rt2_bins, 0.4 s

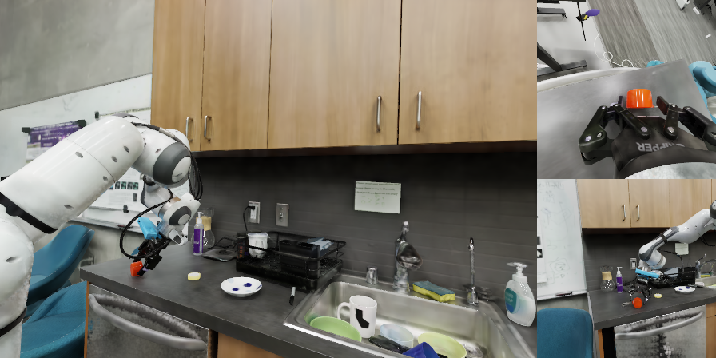R 541 326 155, -36 47 -80, 42 85 31, 73. Camera -168 -538 505, 91 41 1, 41 -91 3

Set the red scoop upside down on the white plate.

0 128 128 128 128 128 128 167
